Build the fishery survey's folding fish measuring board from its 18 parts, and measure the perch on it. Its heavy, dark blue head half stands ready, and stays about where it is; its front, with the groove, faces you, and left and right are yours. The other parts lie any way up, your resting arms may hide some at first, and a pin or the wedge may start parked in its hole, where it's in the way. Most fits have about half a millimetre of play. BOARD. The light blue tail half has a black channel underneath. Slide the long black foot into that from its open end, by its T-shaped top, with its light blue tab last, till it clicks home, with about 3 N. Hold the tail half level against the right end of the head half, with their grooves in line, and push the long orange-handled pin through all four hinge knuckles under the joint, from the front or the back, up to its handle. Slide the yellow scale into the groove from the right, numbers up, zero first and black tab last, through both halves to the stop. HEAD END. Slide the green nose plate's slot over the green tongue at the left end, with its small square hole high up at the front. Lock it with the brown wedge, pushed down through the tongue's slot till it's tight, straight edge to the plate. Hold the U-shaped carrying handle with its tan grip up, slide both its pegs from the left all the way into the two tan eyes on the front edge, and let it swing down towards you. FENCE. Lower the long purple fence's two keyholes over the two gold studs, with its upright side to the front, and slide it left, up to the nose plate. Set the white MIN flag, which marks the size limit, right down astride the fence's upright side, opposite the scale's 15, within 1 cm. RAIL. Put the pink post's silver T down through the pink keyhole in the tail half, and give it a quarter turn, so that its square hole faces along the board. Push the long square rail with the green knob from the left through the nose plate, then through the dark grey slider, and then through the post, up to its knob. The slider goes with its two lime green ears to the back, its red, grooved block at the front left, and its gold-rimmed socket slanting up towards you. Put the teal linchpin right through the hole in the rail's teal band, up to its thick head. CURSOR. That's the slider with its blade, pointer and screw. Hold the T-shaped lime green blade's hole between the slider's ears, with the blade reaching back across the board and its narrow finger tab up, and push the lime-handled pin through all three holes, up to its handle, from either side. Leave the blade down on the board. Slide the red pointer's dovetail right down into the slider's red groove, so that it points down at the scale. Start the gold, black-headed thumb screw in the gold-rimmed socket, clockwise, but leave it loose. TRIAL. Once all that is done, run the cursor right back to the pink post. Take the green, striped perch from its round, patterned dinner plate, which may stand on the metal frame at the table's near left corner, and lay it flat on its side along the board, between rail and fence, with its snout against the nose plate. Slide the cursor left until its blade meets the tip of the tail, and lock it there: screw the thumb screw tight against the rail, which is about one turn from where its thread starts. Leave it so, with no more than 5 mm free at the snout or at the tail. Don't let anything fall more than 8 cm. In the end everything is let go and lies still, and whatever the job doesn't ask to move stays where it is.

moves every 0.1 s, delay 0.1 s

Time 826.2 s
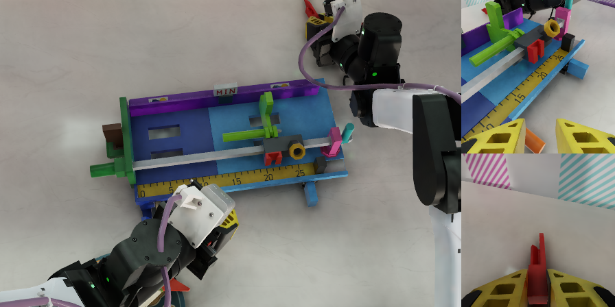C566 R546710414460532586591502541012 L505692317563539567573500432022

R500443498494501505490
R501437498489502510490
R499437494485504514490
R496440491482504516490
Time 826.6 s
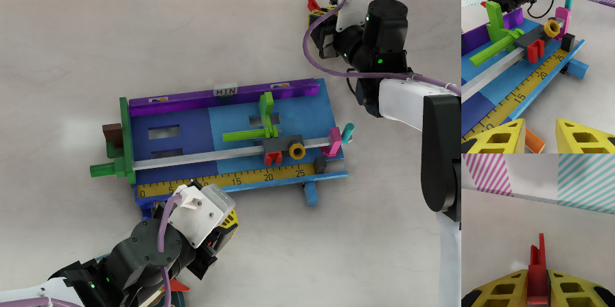C566 R547703413461538584592509539012 L505692317563539567573500432022

R493442484481504517490
R490444479480504518490
R488446473479504518490
R486445470479505518490
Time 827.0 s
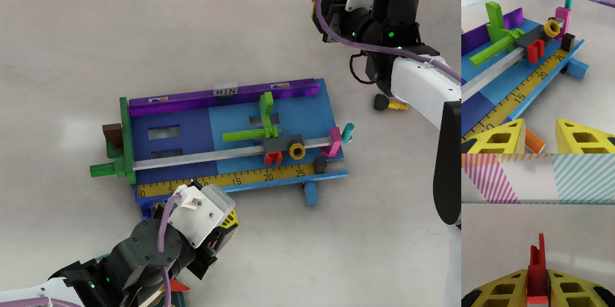C566 R546694409460548578591529529012 L505692317563539567573500432022

R484445466479505517490
R482445462479506517490
R482446458479507516490
R483448455478508515490
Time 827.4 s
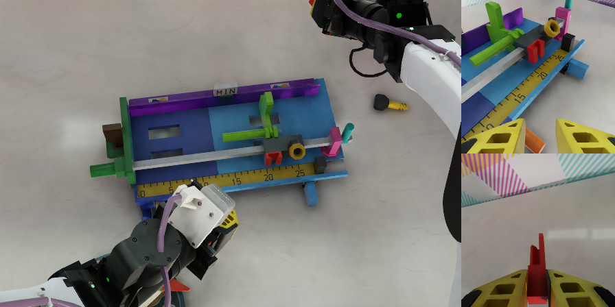C566 R544687401458559569587547512012 L505692317563539567573500432022

R483449452478508515490
R484451451478509514490
R485453447478510513490
R485455445478511513490
